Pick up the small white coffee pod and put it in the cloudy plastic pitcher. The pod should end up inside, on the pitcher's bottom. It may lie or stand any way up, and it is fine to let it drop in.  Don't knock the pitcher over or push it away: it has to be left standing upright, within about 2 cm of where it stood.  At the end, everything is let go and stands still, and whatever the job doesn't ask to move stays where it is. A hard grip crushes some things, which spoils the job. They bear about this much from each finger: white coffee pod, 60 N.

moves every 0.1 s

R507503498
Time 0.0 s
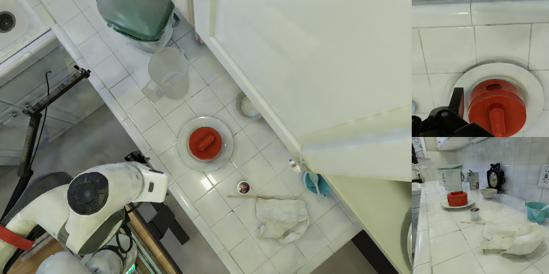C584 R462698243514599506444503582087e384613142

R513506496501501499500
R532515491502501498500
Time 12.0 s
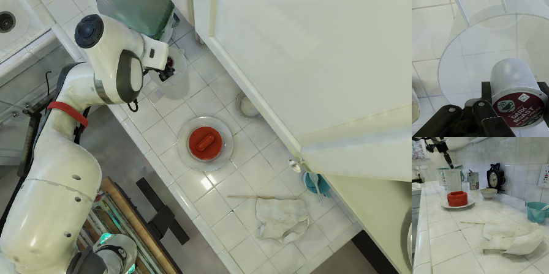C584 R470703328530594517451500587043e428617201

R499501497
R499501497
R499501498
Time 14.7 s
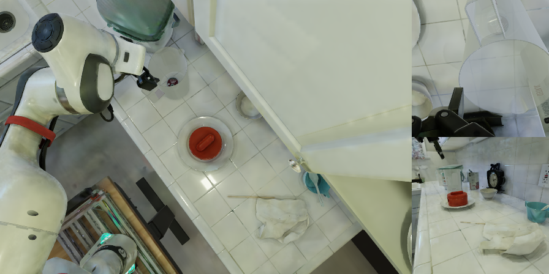C584 R459689319530594517451500587087e421611190

hold
R501500502
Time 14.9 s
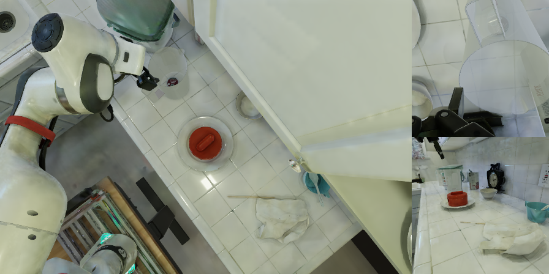C584 R459689319530594516451500587087e421611190

R501500502
R501499502
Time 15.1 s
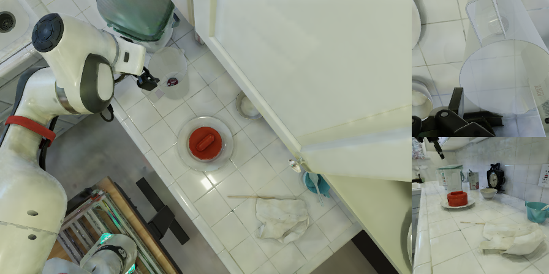C584 R459689319530594516451500587087e421611190

R501499502
R500499502
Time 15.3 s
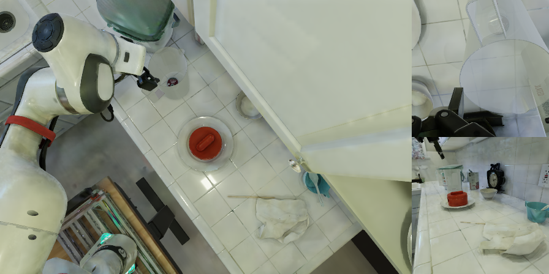C584 R459689319530594516451500587087e421611190

R500500502
hold
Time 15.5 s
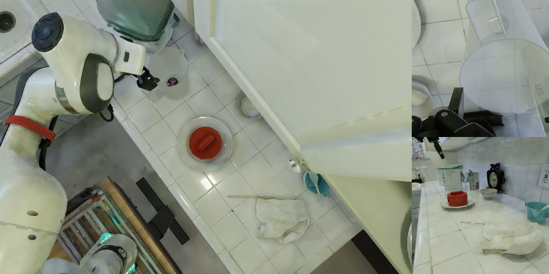C584 R459688319530594516451500587087e421611190

done
